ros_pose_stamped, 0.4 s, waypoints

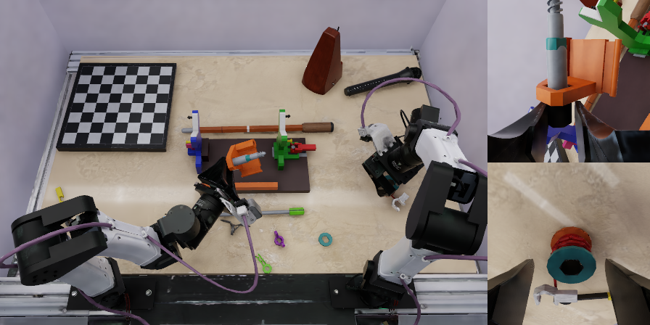R 268 -382 41, 19 16 -97, 64 -77 0, 73. L 249 32 172, 83 -56 7, -25 -49 -84, 25. Camera -165 -13 957, 48 1 -88, 0 -100 -1
right_pose: {position: {x: 0.2682, y: -0.3821, z: 0.0414}, orientation: {x: -0.933, y: -0.337, z: -0.120, w: 0.044}}
right_gripper: {position: 0.0732}
left_pose: {position: {x: 0.2493, y: 0.0325, z: 0.1719}, orientation: {x: -0.476, y: 0.486, z: -0.718, w: 0.146}}
left_gripper: {position: 0.0249}

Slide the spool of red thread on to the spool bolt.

right_pose: {position: {x: 0.2706, y: -0.3834, z: 0.0405}, orientation: {x: -0.931, y: -0.339, z: -0.125, w: 0.046}}
right_gripper: {position: 0.0739}
left_pose: {position: {x: 0.2490, y: 0.0316, z: 0.1727}, orientation: {x: -0.475, y: 0.488, z: -0.717, w: 0.147}}
left_gripper: {position: 0.0130}
